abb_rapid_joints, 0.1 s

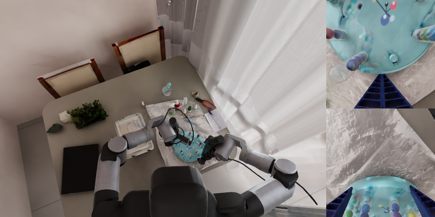R joints -42 -71 64 -112 -65 49 80, 310 -213 23, 10 19 -98, -89 46 0, 103. L joints -78 20 -80 -65 78 60 143, 387 -54 23, 0 -23 -97, -88 45 -11, 3. Camera 69 1 1330, 37 0 -93, -4 -100 -2
T_ROB_R: MoveAbsJ [-41.9,-71.2,64.3,-111.6,-64.8,49.0,80.3], vmax, fine, tool0;
T_ROB_R: g_MoveTo 103.4;
T_ROB_L: MoveAbsJ [-77.6,19.7,-80.4,-65.0,78.2,59.6,143.3], vmax, fine, tool0;
T_ROB_L: g_MoveTo 2.8;

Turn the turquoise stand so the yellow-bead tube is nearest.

T_ROB_R: MoveAbsJ [-41.7,-70.7,63.8,-111.7,-64.8,47.3,79.9], vmax, fine, tool0;
T_ROB_L: MoveAbsJ [-77.3,18.6,-79.8,-64.2,79.0,59.2,144.1], vmax, fine, tool0;
T_ROB_L: g_MoveTo 3.0;
